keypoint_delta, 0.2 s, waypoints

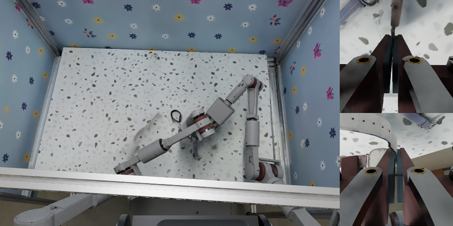R 123 1128 330, -58 61 -54, 68 0 -73, 2. L 58 1131 345, -10 99 9, -63 1 -78, 2. Camera 1212, 0 93 36, 100 0 0

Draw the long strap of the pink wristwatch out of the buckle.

R510500508499499503491499509 L501499501502500492487500490
